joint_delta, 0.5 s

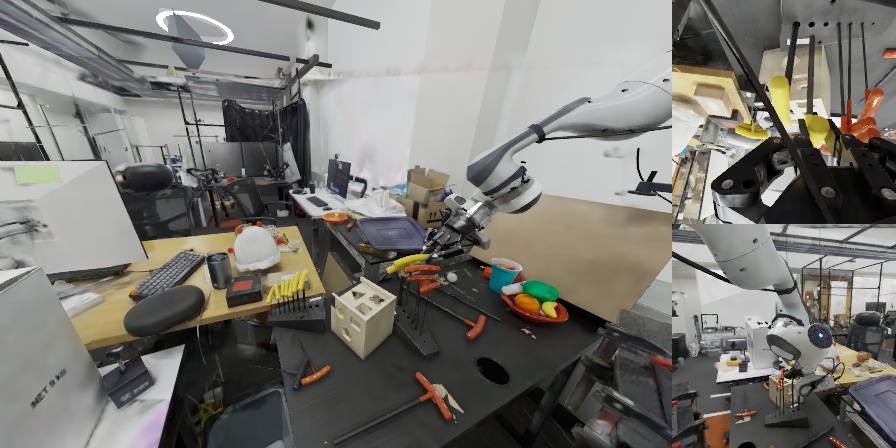R joints -68 51 49 -121 27 153 -130, 582 -60 240, 32 67 -67, -93 34 -10, 19. Camera 324 529 564, 71 -61 -35, -65 -76 1

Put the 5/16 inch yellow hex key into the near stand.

R509508494501501520505481
